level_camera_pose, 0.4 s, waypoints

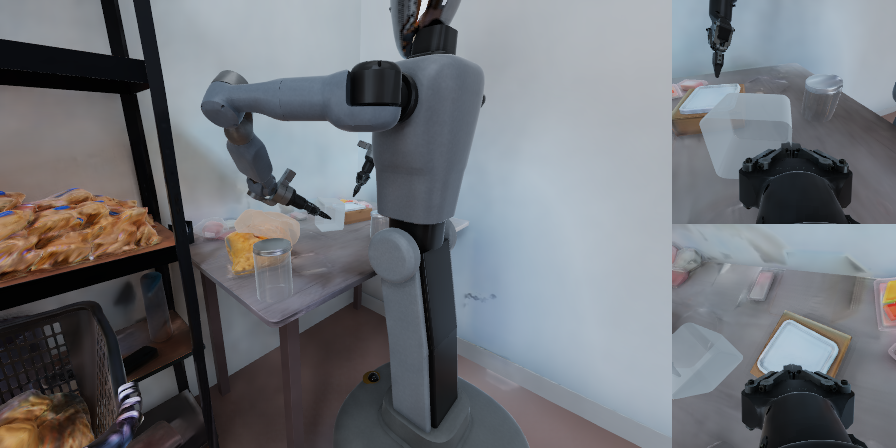R 85 280 1345, -43 90 -1, 44 22 87, 0. L -26 320 1103, 78 53 33, 38 1 -92, 2. Camera 397, 0 30 95, 100 0 0
R521570586457590499544522587000 L493580526578553533538501408002

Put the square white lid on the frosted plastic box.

R520572587457590499544522587000 L487573525556580523519514403000
